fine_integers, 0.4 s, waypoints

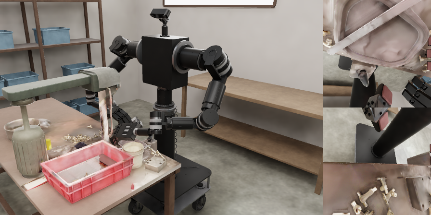R 280 -232 73, -85 49 -18, 51 69 -52, 117, tips -37 84 168, 65 209 226, 63 236 200, 60 255 168. L 396 56 97, -74 -67 6, -38 49 78, 117, tips -31 -93 164, 52 -217 211, 47 -242 185, 46 -260 153. Base. Camera 1498 1409 924, -67 -66 -34, -70 71 0
27992,-23194,7297,-8976,-15015,221,11700,-3712,8398,16772,6451,20889,22580,6325,23553,20005,6013,25467,16811,39611,5550,9666,11037,-10346,-1364,11677,-3107,-9254,16391,5178,-21671,21093,4707,-24241,18506,4574,-26049,15278,0,0,0

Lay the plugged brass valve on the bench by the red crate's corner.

27887,-23171,7260,-8983,-15011,206,11700,-3742,8429,16692,6407,20883,22577,6305,23458,19924,5963,25450,16802,39834,5117,8676,11545,-10801,-245,11650,-3092,-9262,16393,5236,-21688,21101,4754,-24255,18511,4604,-26059,15281,-1,1,0
